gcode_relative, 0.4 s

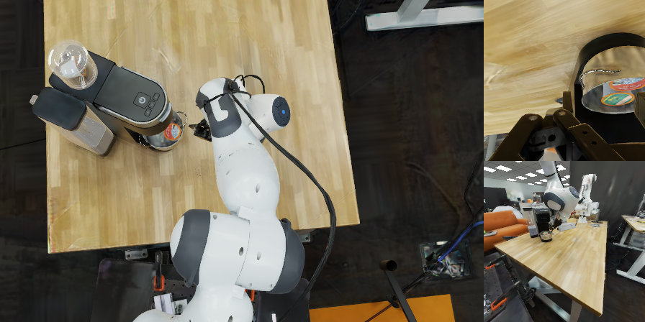R 593 68 132, 14 64 -75, -98 22 1, 61. Camera 192 -96 1471, 21 2 -98, 10 -100 0

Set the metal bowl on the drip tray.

M2
